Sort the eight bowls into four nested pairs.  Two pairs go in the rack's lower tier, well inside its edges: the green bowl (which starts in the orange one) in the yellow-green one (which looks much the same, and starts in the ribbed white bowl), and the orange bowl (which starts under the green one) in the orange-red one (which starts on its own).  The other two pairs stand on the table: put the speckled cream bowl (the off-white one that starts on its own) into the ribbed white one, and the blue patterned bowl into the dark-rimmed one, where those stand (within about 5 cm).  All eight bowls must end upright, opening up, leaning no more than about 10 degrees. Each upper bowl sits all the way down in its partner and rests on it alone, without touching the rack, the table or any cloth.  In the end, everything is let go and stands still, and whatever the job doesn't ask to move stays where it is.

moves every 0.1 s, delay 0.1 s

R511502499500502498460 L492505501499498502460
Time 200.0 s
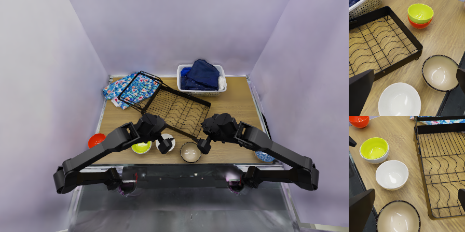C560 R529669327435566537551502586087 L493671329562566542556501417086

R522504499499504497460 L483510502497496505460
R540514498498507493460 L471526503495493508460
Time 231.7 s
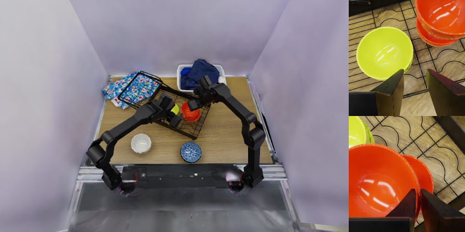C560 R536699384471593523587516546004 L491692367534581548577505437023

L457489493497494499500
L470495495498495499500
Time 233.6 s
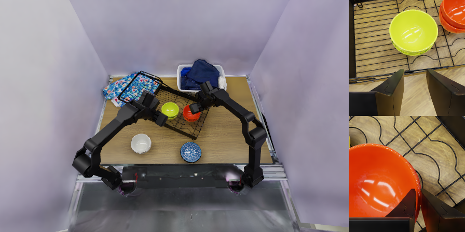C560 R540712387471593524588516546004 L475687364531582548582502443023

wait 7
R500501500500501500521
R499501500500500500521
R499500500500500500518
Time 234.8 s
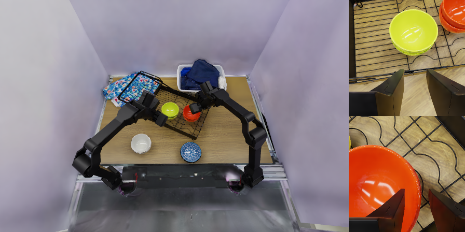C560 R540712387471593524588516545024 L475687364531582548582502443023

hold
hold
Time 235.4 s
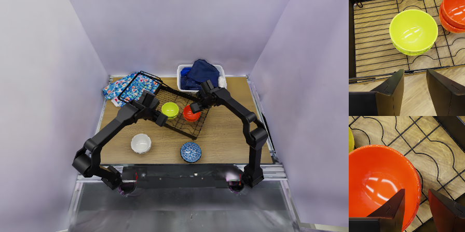C560 R541708386471592524588516545024 L475687364531582548582502443023

R534464473511502498500
R538465470512502498500
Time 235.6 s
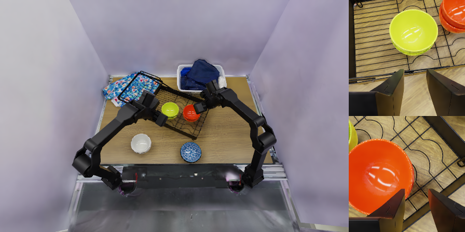C560 R549699380472590532588511545024 L475687364531582548582502443023

R539470469512503498500
R539474471512503498500
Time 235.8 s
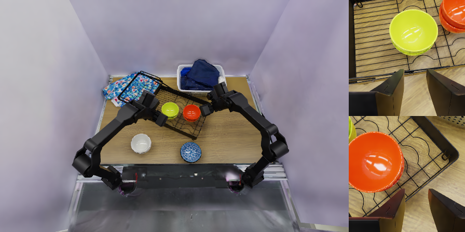C560 R557692374473587541589507545024 L475687364531582548582502443023

R530482477510503499500
R522491484507502499500
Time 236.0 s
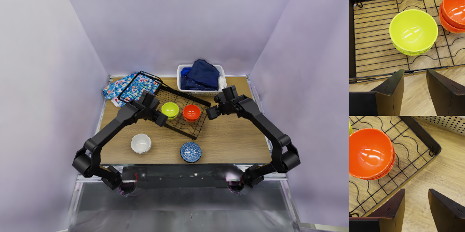C560 R563687369475584548590502543024 L475687364531582548582502443023

R511497492
R503500497
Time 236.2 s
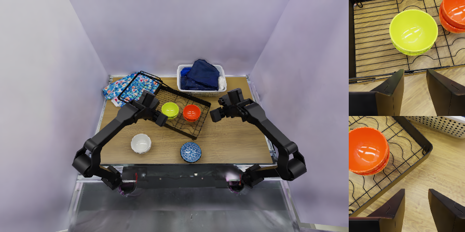C560 R566687367475583551591501542024 L475687364531582548582502443023

hold
hold
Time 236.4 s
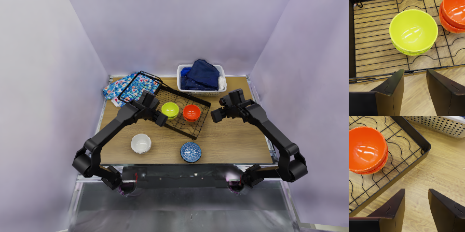C560 R566687367475583551590501543024 L475687364531582548582502443023

hold
hold
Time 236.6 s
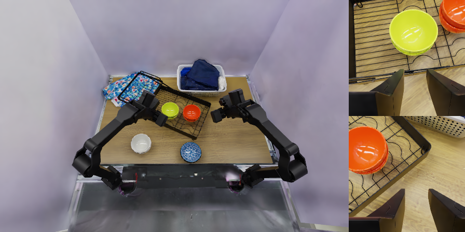C560 R566687367475583551590501543024 L475687364531582548582502443023

hold
hold
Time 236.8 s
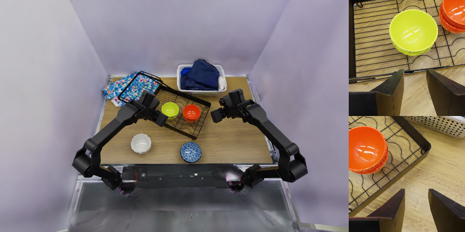C560 R566687367475583551590501543024 L475687364531582548582502443023

hold
hold
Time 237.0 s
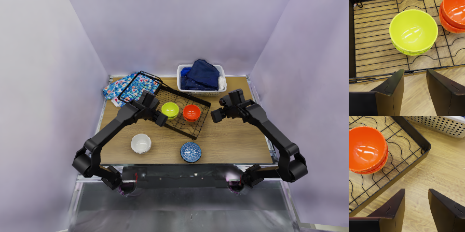C560 R566687367475583551590501543024 L475687364531582548582502443023

hold
hold
